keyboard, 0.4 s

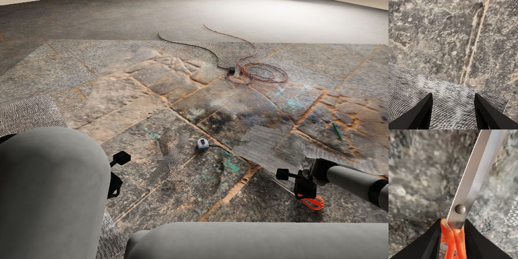R 438 737 355, 5 100 -3, 45 0 89, 24. L -273 623 309, 5 100 7, 84 0 -54, 45. Base. Camera 755, 1 72 70, 100 -2 0

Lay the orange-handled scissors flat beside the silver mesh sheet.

R> f2 s3 x4
